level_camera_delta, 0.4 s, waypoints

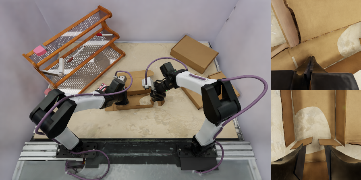R 106 818 404, -65 76 -7, -8 3 100, 39. L -45 841 389, 39 79 47, 92 -37 -14, 0. Camera 861, 0 88 48, 100 -1 0

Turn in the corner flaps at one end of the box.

R504501500501503498499 L497503496498501502500
